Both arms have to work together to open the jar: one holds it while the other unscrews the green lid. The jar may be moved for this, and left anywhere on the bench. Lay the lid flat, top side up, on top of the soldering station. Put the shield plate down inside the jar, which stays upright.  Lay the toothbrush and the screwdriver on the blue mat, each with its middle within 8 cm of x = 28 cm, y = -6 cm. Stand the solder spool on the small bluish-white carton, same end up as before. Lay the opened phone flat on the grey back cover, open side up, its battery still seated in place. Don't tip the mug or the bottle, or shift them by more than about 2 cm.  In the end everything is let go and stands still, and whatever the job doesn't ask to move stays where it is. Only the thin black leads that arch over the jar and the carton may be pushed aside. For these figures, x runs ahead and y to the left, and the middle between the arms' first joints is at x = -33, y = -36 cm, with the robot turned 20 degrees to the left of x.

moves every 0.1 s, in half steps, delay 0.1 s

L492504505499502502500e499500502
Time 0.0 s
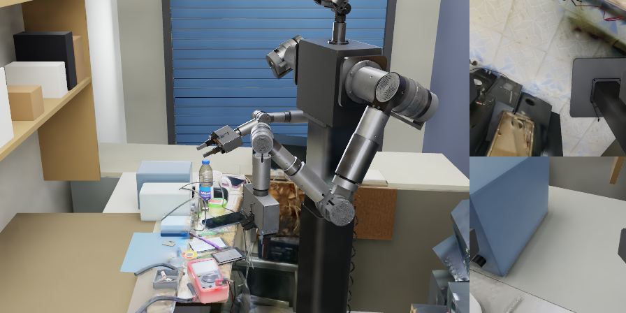C520 R465691796413537467464497593080e603665859 L519689590499600501465499594080e575666604

L469516521500510504500e496504511
R498496499 L439528537503520510500e492504521
L415540558503528516500e490506528
L398548575501534520500e489508534
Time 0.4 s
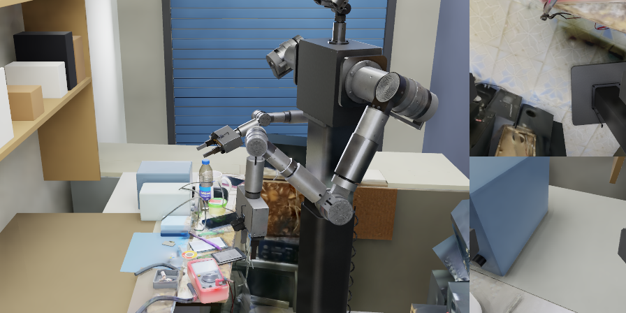C520 R465691796413537467464497593080e603665859 L508692594492600502475496597080e574666606

L390552590502540522500e487508540
L389550600502540524500e486508544
L391548609500540523500e485506546
L400542610500540523500e486504544
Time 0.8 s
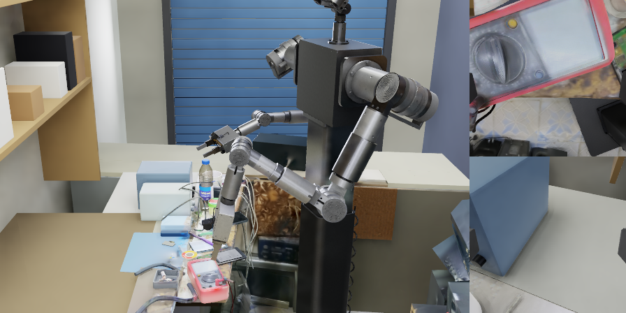C520 R465691796413537467464497593080e603665859 L484702611475597507505495600080e572668613

L414536607498536523500e489504541
L434528593498528518500e492504533
L451522576499522515500e494502528
L474512548499514508500e498502518
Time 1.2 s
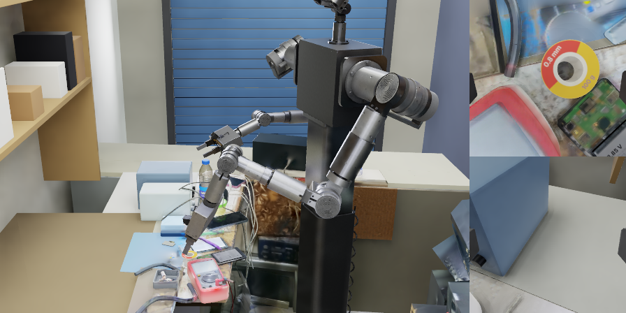C520 R465691796413537467464497593080e603665859 L466709630462591512529499596080e570668620

L494504521e499502508
L500500511
L502500507
L502500507
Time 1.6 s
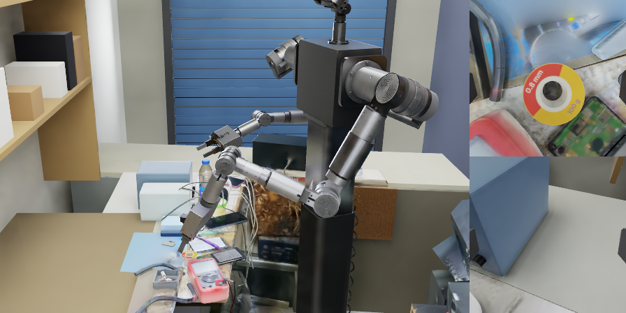C520 R465691796413537467464497593080e603665859 L464710634460591514533500594080e569668622

L500500504
hold
hold
hold
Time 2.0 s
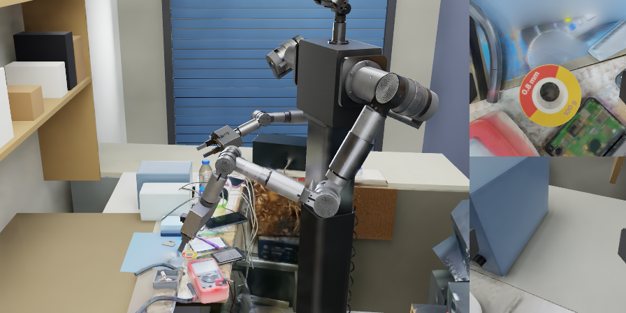C520 R465691796413537467464497593080e603665859 L464710634460591514534500594080e569668622

hold
L502512501500500500495
L504524500500500500495
L508530501500500500489
L506524500500500500490e512504479
L504524500e507500475
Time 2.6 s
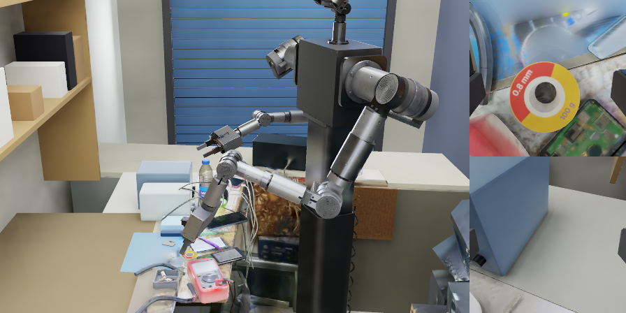C520 R465691796413537467464497593080e603665859 L464714635460590514534500594069e571670622

L502528494
L501528498
L503528499
L503518499
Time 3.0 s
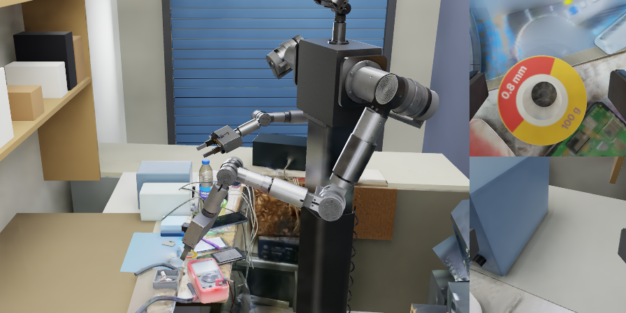C520 R465691796413537467464497593080e603665859 L464719635460590514533500594067e573670620

L500512500e502498484
L500510500e501496481
L502506494498500499495
L500500496500500500495
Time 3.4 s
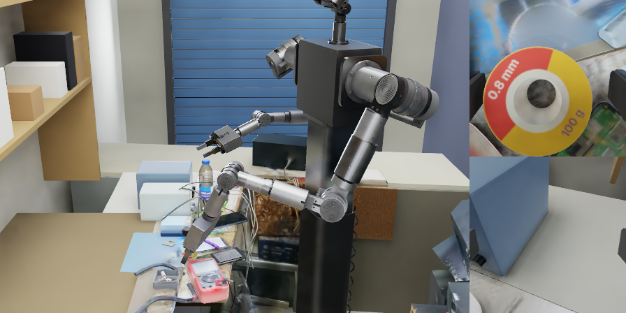C520 R465691796413537467464497593080e603665859 L465722635460591514534500594066e573670618

L500500500500500500489
L500500500500500500489
L500500500500500500489
L499500497500500500489
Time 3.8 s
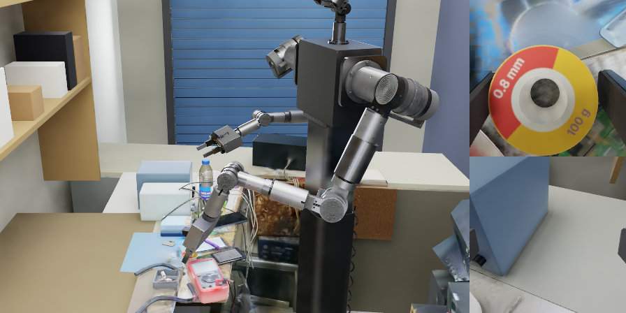C520 R465691796413537467464497593080e603665859 L465722635460591514534500594050e573670618

L500500500500500500489
L500500500500500500495
L500500500500500500495
L500488500500500500495
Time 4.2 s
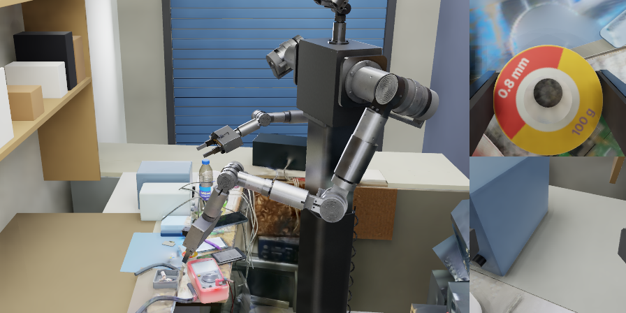C520 R465691796413537467464497593080e603665859 L465722635460591514534500594050e573670618

L500476500500500500505
L498470499
L498470499
L498470499
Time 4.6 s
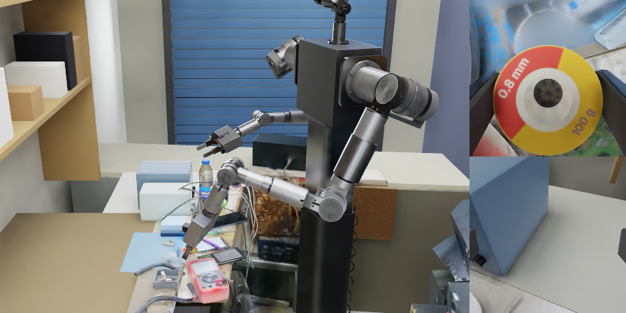C520 R465691796413537467464497593080e603665859 L465717635460591514534500594050e572669617

L498470499
L498470499
L497482501e495492485
L497492501e497494486
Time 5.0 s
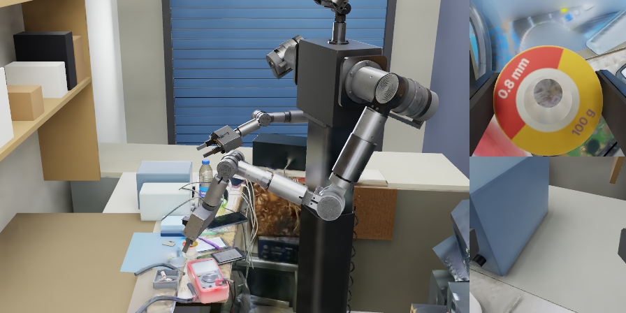C520 R465691796413537467464497593080e603665859 L465712635460591514533500594050e571668616

hold
hold
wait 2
L493500519502504501500e492496504
L474500569504514500500e468482516
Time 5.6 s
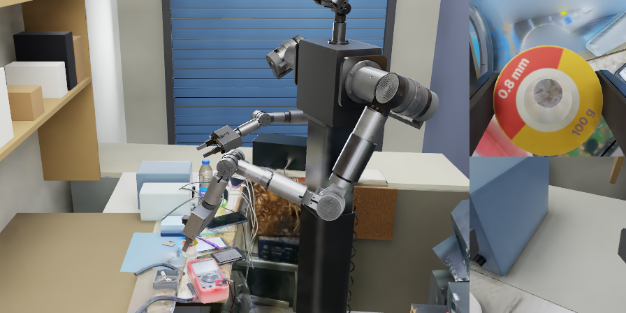C520 R465691796413537467464497593080e603665859 L465712636460591515534500594050e569667616

L456498631505524498500e441464532
L447490679506534500500e421446547
L449484696504538501500e413432557
L459482685499534502500e414422564
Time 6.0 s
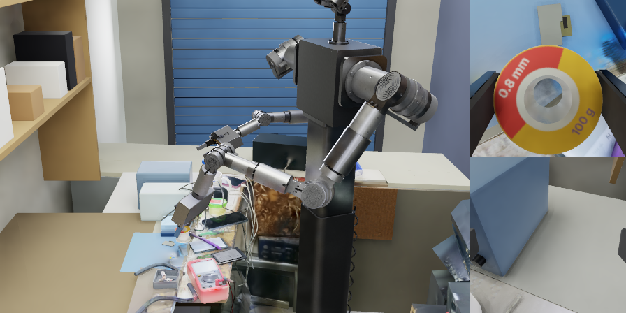C520 R465691796413537467464497593080e603665859 L456712664465590526551496586050e558659622

L468484663496532500500e423418565
L473480631493526502500e432418562
L480482589492518504500e452434548
L486486550494510504500e474458531
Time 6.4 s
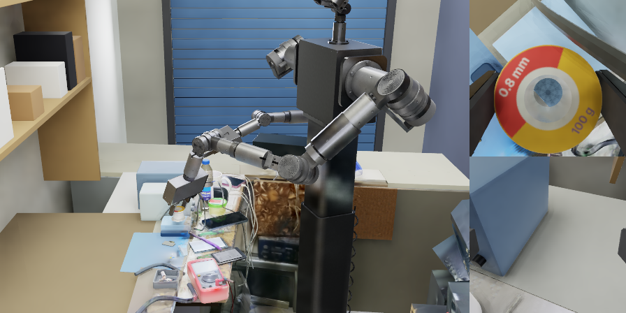C520 R465691796413537467464497593080e603665859 L450710695470590530568498573050e544644633

L493494519e489482513
L498498506
hold
hold
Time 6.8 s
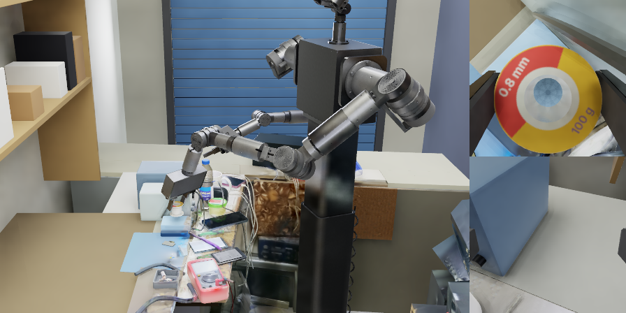C520 R465691796413537467464497593080e603665859 L448708700470591529570500571050e541640637

hold
L500512500
L500524500
L502530501
L502530501
L502522501
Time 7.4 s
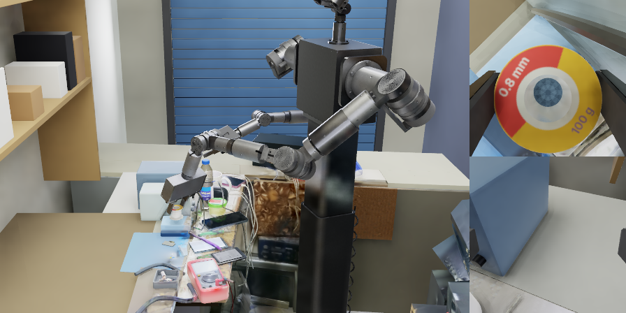C520 R465691796413537467464497593080e603665859 L448712700469590529570500572050e541641638

L502514501e507512515
L500510500e507512515
L502506505503500499514
L502502501501500498513
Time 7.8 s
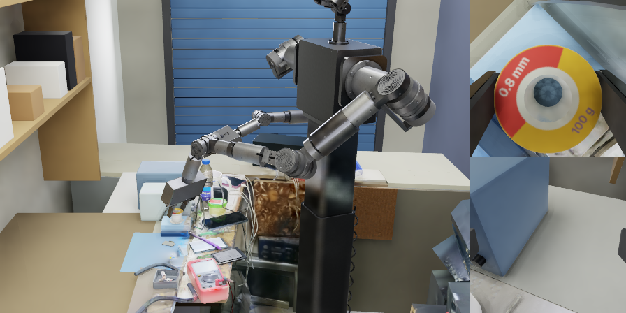C520 R465691796413537467464497593080e603665859 L448715700469591529570500571058e542642640

hold
hold
hold
hold
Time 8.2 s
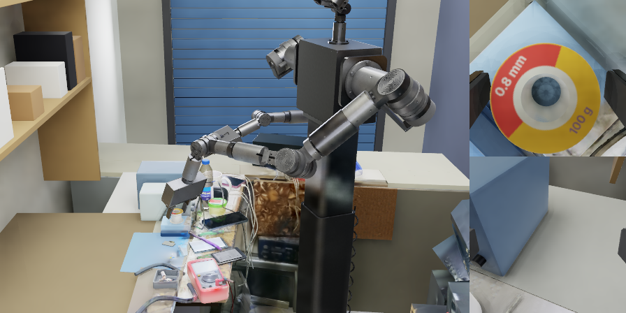C520 R465691796413537467464497593080e603665859 L448716700470591529570500572063e542642640

L500488500
L500476500
L498472499
L498470499
L498470499
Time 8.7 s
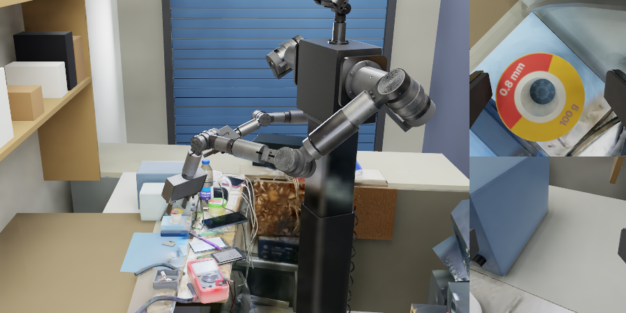C520 R465691796413537467464497593080e603665859 L449711700470591530570500571063e542642640

L498478499
L500478500
L500474500
L498472499
